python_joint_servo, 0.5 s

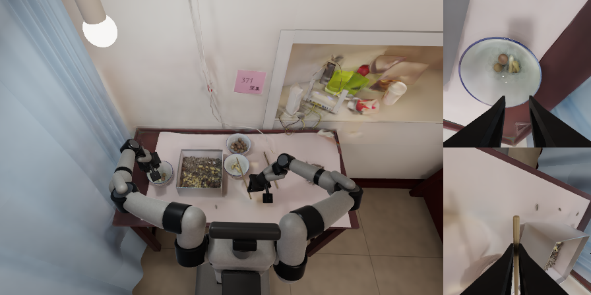R joints -62 50 -77 -100 -60 -53 -14, 330 -60 143, -15 50 -85, -24 82 53, 6. L joints -55 59 -54 -64 -53 -59 -41, 438 422 130, 6 3 -100, -50 87 0, 29. Camera -195 47 1300, 55 2 -83, 3 -100 -1
right.servo_j([-1.087, 0.865, -1.343, -1.745, -1.039, -0.924, -0.239])
right.gripper.move(0.006)
left.servo_j([-0.952, 1.038, -0.946, -1.109, -0.919, -1.025, -0.722])
left.gripper.move(0.029)

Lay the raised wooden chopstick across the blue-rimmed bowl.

right.servo_j([-1.104, 0.863, -1.326, -1.826, -0.936, -0.926, -0.252])
right.gripper.move(0.000)
left.gripper.move(0.030)
